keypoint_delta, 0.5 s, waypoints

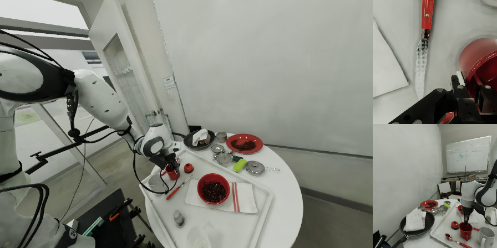R -204 515 503, 1 100 1, -74 0 68, 8. Camera 592, -10 38 92, 97 25 0

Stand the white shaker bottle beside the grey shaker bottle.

R499501495519501482478501520
